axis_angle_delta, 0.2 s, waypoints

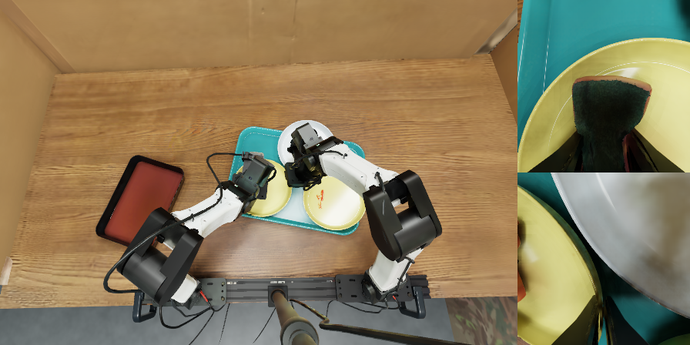R 303 -45 24, -4 36 -93, 9 -93 -36, 3. L 315 72 25, 50 -6 -87, -15 -99 -2, 32. Camera 35 26 891, 33 3 -94, -2 -100 -4

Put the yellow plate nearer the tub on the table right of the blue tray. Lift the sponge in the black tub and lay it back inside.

right position: 0.0 0.0 0.0; gripper: 0.0
left position: -2.9 0.8 -0.6; rotation: -0.05 0.80 -0.60 1.5; gripper: 2.8
